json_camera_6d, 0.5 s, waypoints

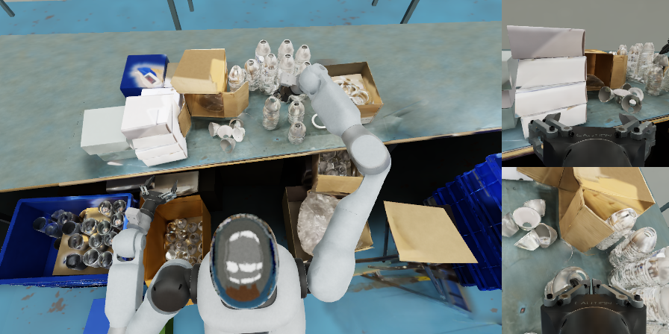R 102 -320 1220, -39 -7 92, 18 -98 1, 4. L -347 44 1117, 22 -73 65, 98 18 -13, 101. Camera 1166, -2 -44 -90
{"right": {"position": [0.102, -0.320, 1.220], "rotation": [-0.903, -0.171, -0.394, 0.184, -0.983, 0.007], "gripper": 0.004}, "left": {"position": [-0.347, 0.044, 1.117], "rotation": [0.020, -0.663, -0.748, 0.976, 0.175, -0.130], "gripper": 0.101}}

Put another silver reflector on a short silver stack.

{"right": {"position": [0.099, -0.312, 1.250], "rotation": [-0.902, -0.172, -0.397, 0.185, -0.983, 0.007], "gripper": 0.000}, "left": {"position": [-0.347, 0.044, 1.117], "rotation": [0.020, -0.663, -0.748, 0.976, 0.175, -0.130], "gripper": 0.101}}
